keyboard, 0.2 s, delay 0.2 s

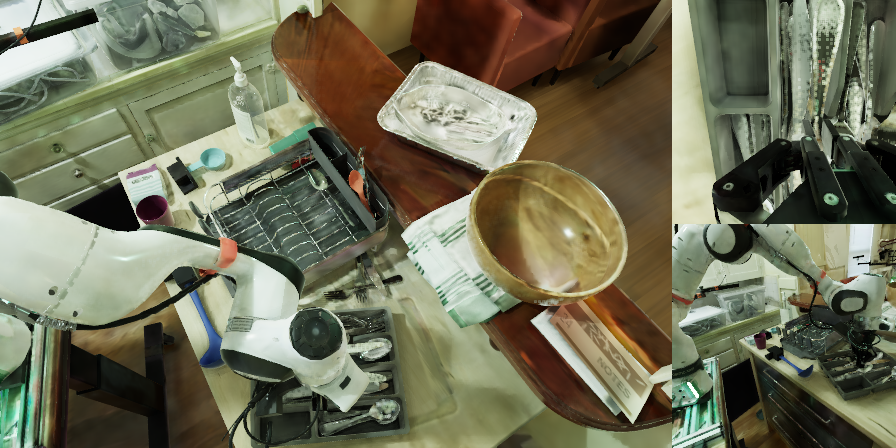R -31 893 162, -3 100 1, -7 -1 100, 13. Camera 960, 0 86 50, 100 -1 0

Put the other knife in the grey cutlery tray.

> f6 x12
